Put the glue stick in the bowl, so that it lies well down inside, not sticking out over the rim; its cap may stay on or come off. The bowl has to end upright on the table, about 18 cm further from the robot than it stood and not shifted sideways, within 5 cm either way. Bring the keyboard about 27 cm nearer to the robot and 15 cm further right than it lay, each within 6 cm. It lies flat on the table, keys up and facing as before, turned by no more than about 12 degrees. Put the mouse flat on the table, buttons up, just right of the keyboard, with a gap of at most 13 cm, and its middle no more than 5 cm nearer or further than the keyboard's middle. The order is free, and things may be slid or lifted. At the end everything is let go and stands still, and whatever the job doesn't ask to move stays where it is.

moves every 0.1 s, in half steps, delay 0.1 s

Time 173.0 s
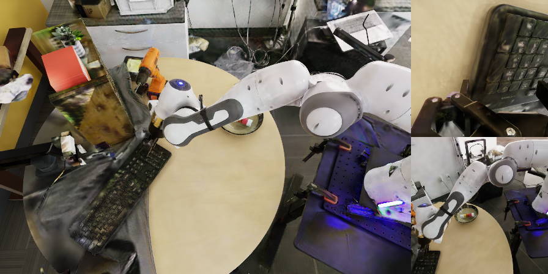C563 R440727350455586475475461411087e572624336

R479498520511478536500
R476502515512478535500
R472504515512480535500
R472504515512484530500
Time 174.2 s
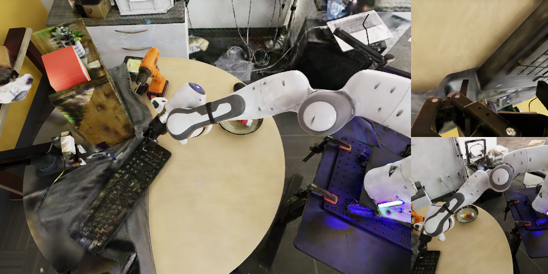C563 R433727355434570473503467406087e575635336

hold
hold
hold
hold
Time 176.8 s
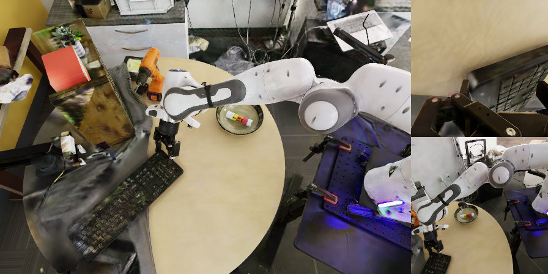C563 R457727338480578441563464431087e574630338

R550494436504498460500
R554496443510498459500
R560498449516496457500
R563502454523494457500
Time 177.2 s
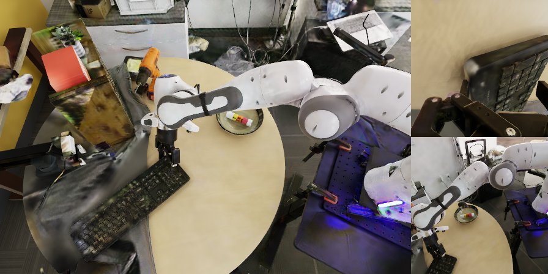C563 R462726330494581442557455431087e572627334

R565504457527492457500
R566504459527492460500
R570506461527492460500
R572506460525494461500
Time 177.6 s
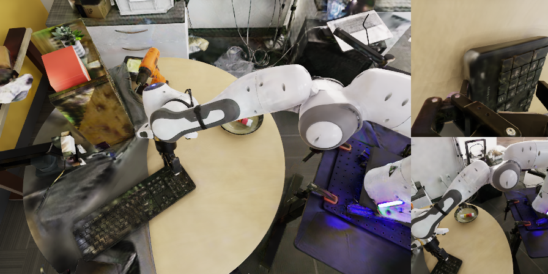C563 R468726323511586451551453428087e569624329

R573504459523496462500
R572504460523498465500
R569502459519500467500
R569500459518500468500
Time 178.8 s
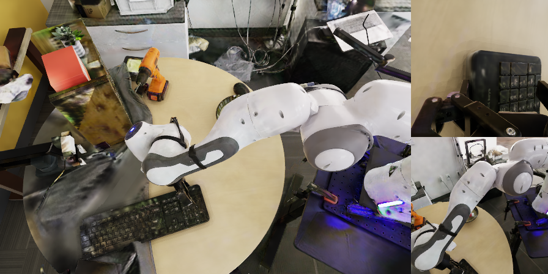C563 R487726300544583467526453416087e565618316

R560494415506514472500
R552490432503512479500
R542488450501510483500
R531464485500508488500
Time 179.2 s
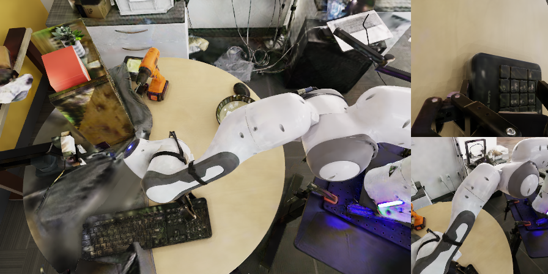C563 R492725289551580467517454413087e564617312

R525440513499506491500
R520430521500504493500
R518428522500502493500
R521450515
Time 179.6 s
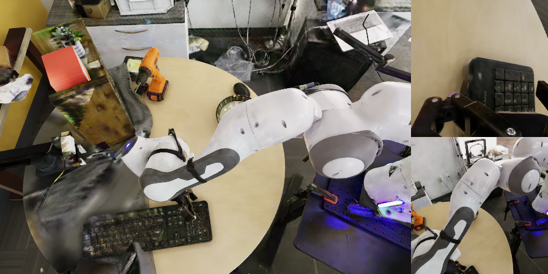C563 R493719289552578466514453413087e564613312

R523472507
R524492501
R524500501
R522502501
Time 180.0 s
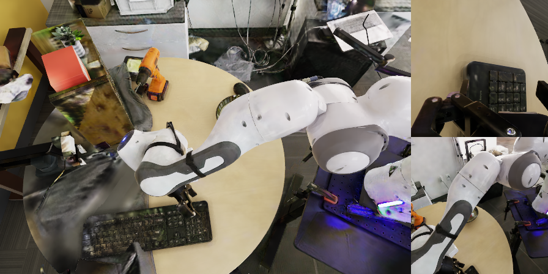C563 R493714291553578467514453413087e564609313

R520500502
R517498501
R514500500
R511502498
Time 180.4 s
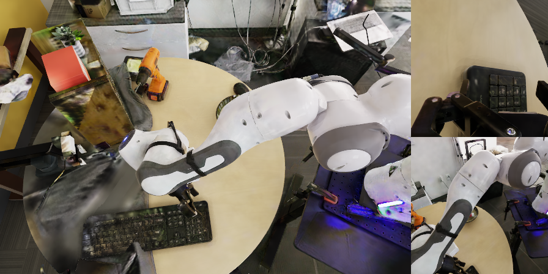C563 R494714291554577466513453413087e565608313

R506506494
R501506494
R497506495
R495504496
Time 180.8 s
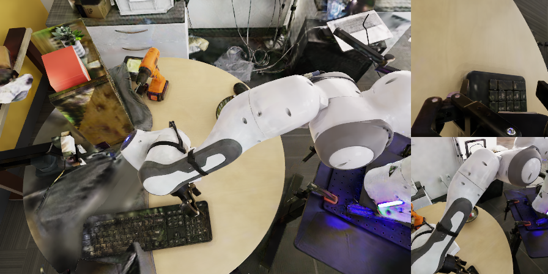C563 R496714291555577467512453413087e565606314

R493502497
R494500499
R496500500
hold
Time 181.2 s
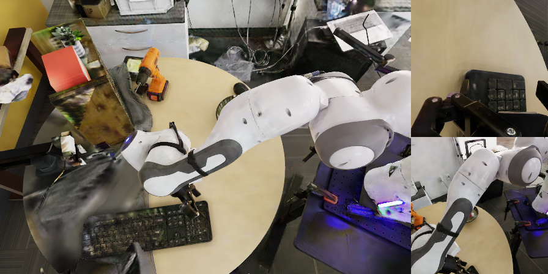C563 R496714291554577466512453413087e565606314

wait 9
R500504500
R512500519508500505495
R522498536514502510495
R546490570528502518492
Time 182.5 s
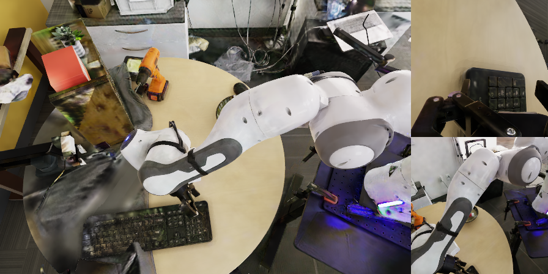C563 R495714291552578466512454412084e565604314

R573474603540500522495
R604458633552500527491
R629448651557500528494
R667458655561502526490
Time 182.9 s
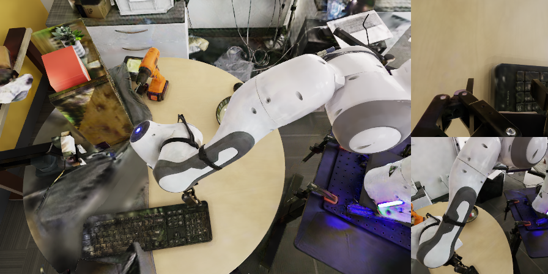C563 R491713305537591479516472405073e569589316

R712484648563502522494
R737516642564502519490
R747532636562502520494
R741534626559504522490
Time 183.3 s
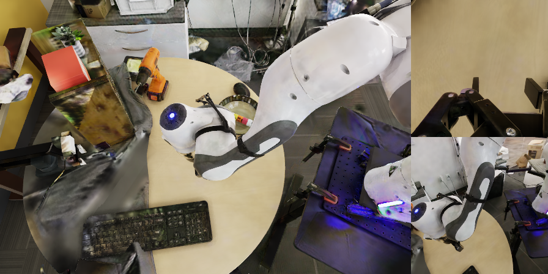C563 R500708331517598510515508401061e578567313

R707518621555504527494
R654496604548502532492
R614482589540502530500
R581480558528502523500
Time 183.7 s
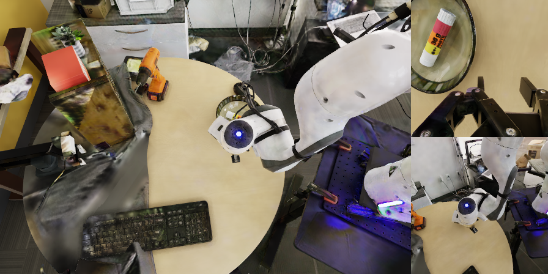C563 R527714352505592539510539408050e582560303

R557488542522502517500
R535496523514500510500
R522500512508498505500
R516500507
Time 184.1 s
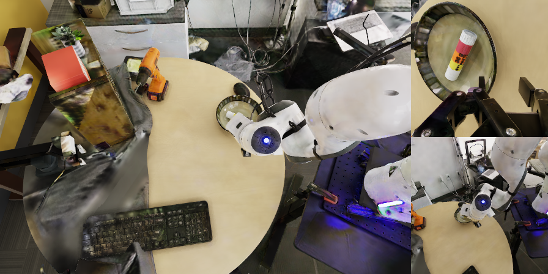C563 R534712358498587550504550413049e582562290

R515498505
R513494506
R512494504
R513496502
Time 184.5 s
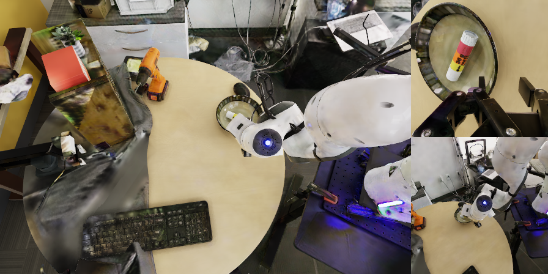C563 R534712359497586551505551414049e581563288

R512498497
R508498495
R504498495
R501498497
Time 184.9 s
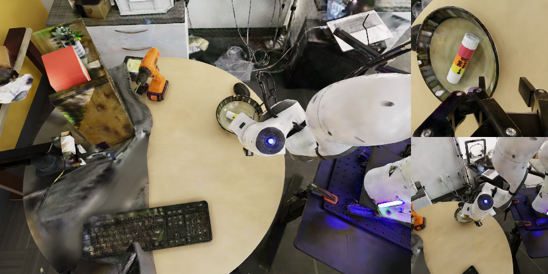C563 R536712359497586550505550414049e581563288

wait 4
R498512508
R499528517
R500544526
R498558534
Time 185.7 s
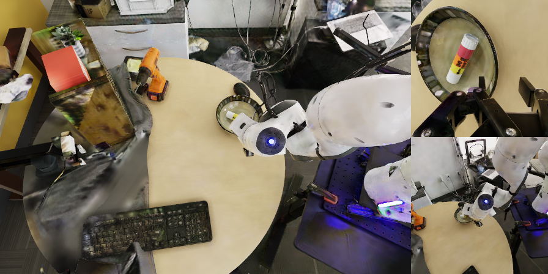C563 R536712359497587550505550414049e581564288

R494562536
R489562535
R486552527
R484544519
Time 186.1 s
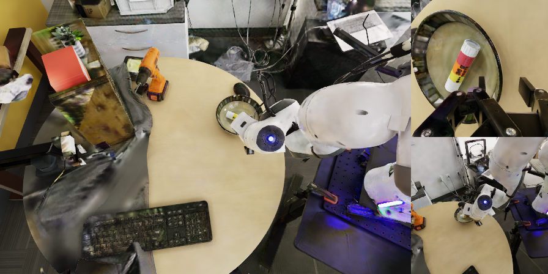C563 R538718363497587550505550414049e577569289

R484534512500500500460
R485528507498500501460
R486524504498502501460
R489522505498502501464
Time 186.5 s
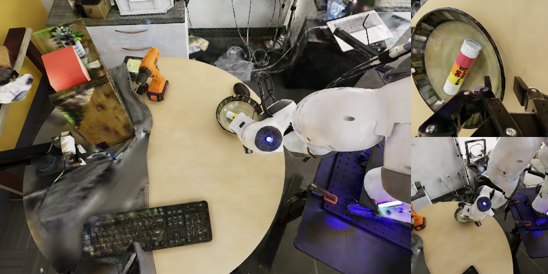C563 R537720365497586550506550414031e575572289

R489522505498502501473
R489520505500502500483
R492518505500502500492
R496516505500502500493
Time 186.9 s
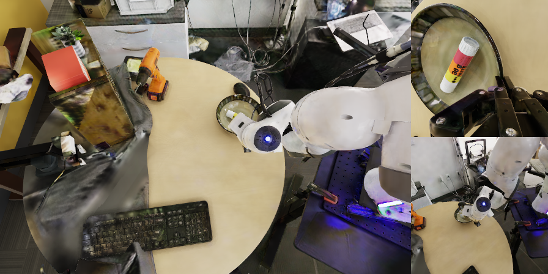C563 R536720365497587550505550413006e575573290

R499516506502500499493
R499514506502500499493
R500514504
R500514504
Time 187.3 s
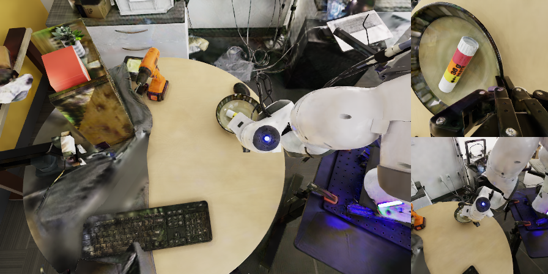C563 R535721365497587550504550413006e574573290

R502514503
R503512505
R505512504
R505510504
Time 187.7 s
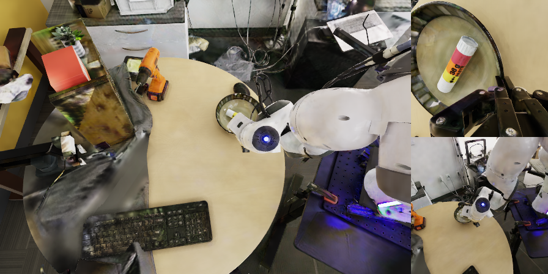C563 R535721365497587550504550413006e574573290

R505510504
R507510503
R507510503
R507510503
R507510503
R507510503
R507510503
R507510503
R507510503
R507510503
R507510503
R505488504
R505466504
R489448512
R475428520
R442428536
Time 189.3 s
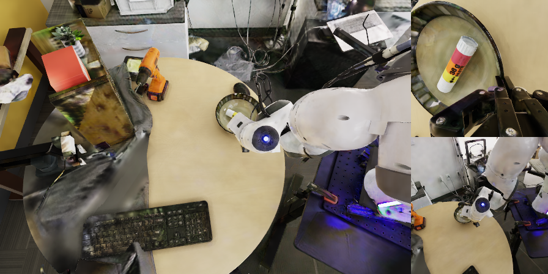C563 R534721365497587550504550413006e574573291

R415432546
R396442555
R386448563
R384452567
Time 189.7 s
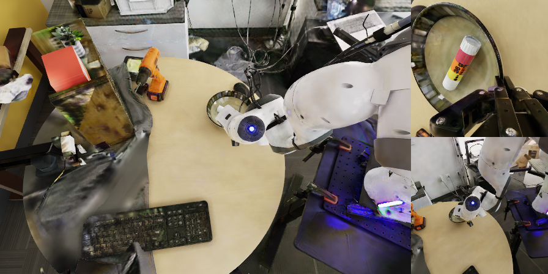C563 R523718371497587549503549413007e575571300

R383454566
R385458565504496495493
R385464565504496495493
R406480554504496495493
